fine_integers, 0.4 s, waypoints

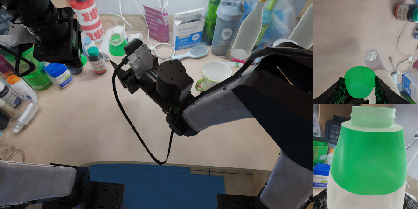R 324 148 213, 65 75 11, 73 -66 18, 60. L 251 226 275, 28 1 -96, 95 16 27, 33. Camera -45 7 557, 54 8 -84, 9 -100 -4
32446,14822,21325,-15754,-8967,-19165,6042,25114,22642,27462,18857,22293,2747,3300

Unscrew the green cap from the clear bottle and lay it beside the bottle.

40248,221,18974,-19724,-5444,-19288,2029,35223,14321,17946,21334,21111,1586,0
